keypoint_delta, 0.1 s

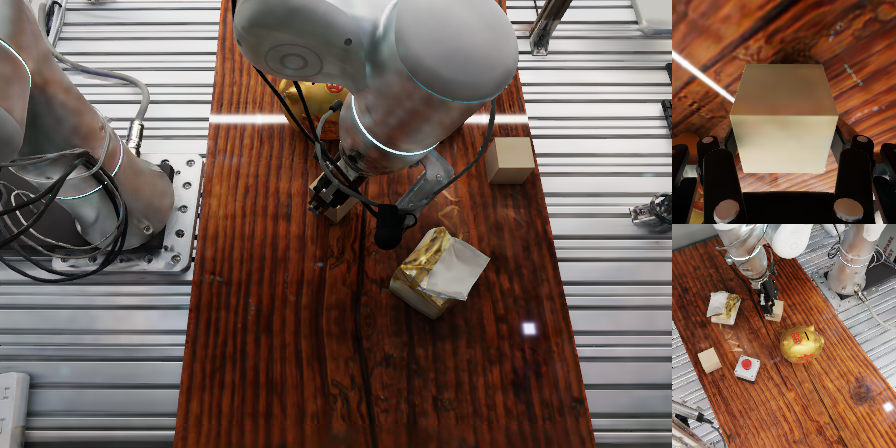R -7 659 324, -22 96 18, -65 -1 -76, 61. Camera 725, -1 93 37, 100 1 0

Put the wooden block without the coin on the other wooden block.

R544484508486499472529500540
